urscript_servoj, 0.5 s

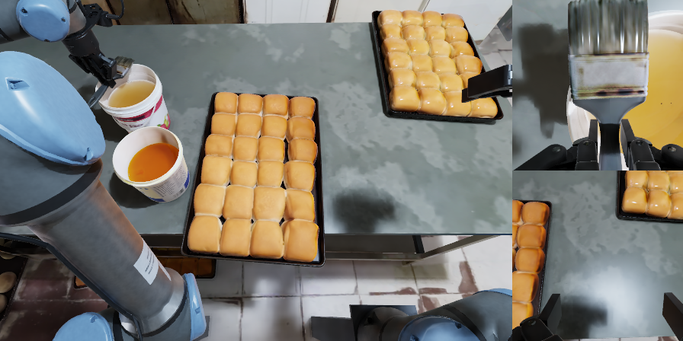R joints -73 -54 -112 -76 81 14, 374 -376 422, 49 -2 -87, -2 -100 1, 88. L joints -66 -114 -80 -76 90 41, 653 446 194, 0 0 -100, -31 -95 0, 22. Camera 63 -1 753, 47 2 -88, 1 -100 -2
servoj([-1.2785, -0.9354, -1.9526, -1.3329, 1.4164, 0.2520]) # right
rq_move(0) # right
servoj([-1.1550, -1.9928, -1.3908, -1.3246, 1.5720, 0.7123]) # left
rq_move(192) # left

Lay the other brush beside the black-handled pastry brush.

servoj([-1.1549, -1.9813, -1.3473, -1.3821, 1.5721, 0.7124]) # left
rq_move(255) # left
